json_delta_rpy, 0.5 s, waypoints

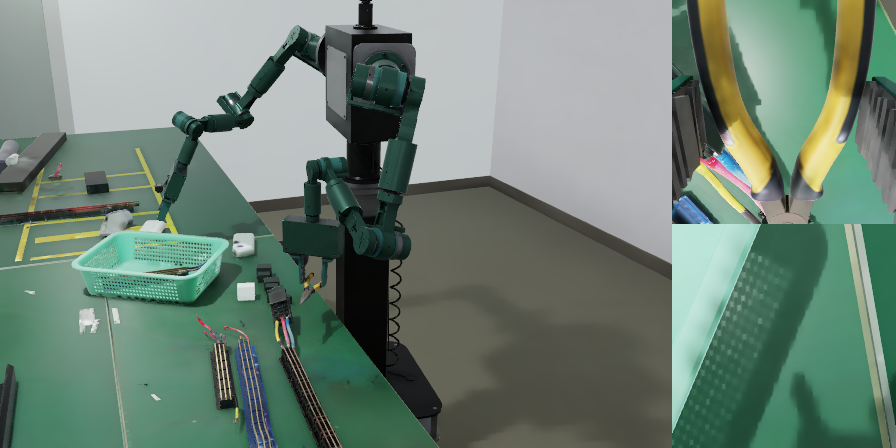R 577 -299 163, 43 -3 -90, -5 -100 1, 79. L 190 279 141, 1 1 -100, -87 49 0, 52. Base. Camera 504 1926 907, -21 -92 -34, -97 22 0

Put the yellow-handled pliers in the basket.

{"right": {"position": {"x": -0.1, "y": 0.3, "z": 0.5}, "rotation": {"roll": 0.1, "pitch": -0.1, "yaw": -0.1}, "grip": 1.00}, "left": {"position": {"x": -0.1, "y": 0.0, "z": 0.0}, "rotation": {"roll": -0.3, "pitch": 0.7, "yaw": -0.2}, "grip": 0.50}, "base": {"forward": 4.8, "left": -24.3, "turn_left": -2.0}}
